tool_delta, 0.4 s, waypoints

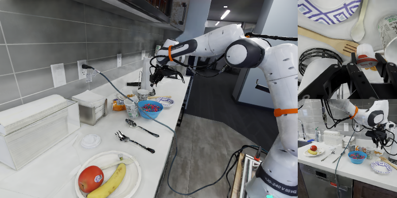R 72 336 1031, -23 95 22, -72 -1 -69, 36. Camera 491, 4 40 91, 99 -11 0

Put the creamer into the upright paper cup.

R491591488501521501464
